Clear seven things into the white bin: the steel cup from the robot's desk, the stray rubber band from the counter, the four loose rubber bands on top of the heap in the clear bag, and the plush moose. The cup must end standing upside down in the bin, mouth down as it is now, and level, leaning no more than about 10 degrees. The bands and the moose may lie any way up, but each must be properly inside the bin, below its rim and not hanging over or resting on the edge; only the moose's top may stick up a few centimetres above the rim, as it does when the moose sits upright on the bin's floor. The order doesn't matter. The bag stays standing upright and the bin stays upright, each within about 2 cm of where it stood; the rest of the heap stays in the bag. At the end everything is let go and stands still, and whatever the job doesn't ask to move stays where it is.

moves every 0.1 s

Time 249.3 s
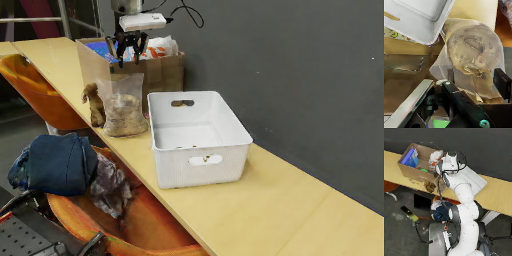C532 R444570452490598515423502437055e410491329

R461499520501486504500
R463512521501488504500
R469524521500491504500
R478530519500494503500
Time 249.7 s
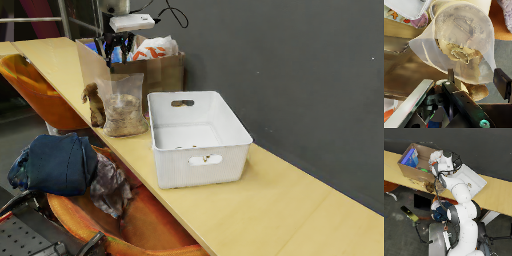C532 R431572456486598514431500428055e408492332

R488532518500497503500
R496529517502498502500
R500524516
R502517515
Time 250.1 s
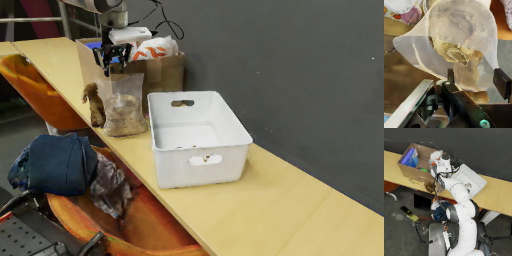C532 R429581458485598513432499427055e408495334

R501514513
R501512513
R500511512
R500512512
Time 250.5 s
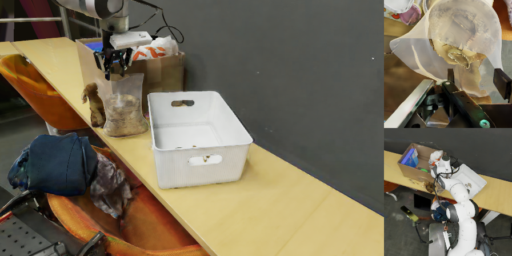C532 R428584458484598513432499427055e409497335

R500512512
R500513512
R500511511
R501509511
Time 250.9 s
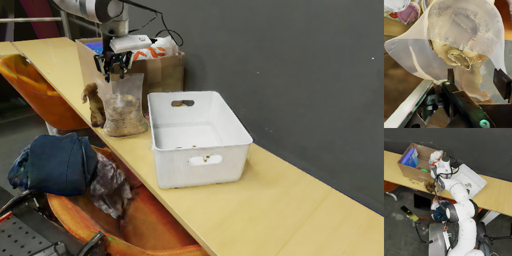C532 R428586459484598513432499427055e409498336

R502506510
R502504510
R503503509
R503503509
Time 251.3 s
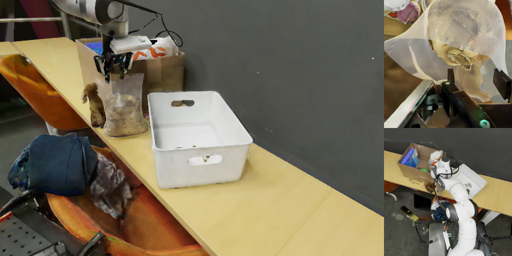C532 R428587459484598514432499427055e409498336

R503503509
R502502508
R502501506
R502500504
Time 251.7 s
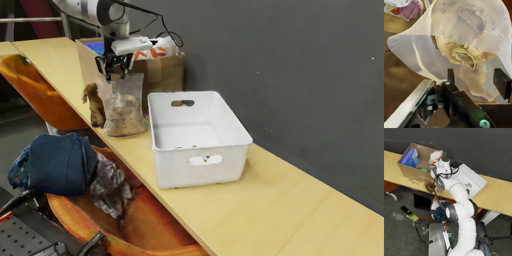C532 R428588461484598515432500426055e409500337

hold
hold
R501499498
R500500497
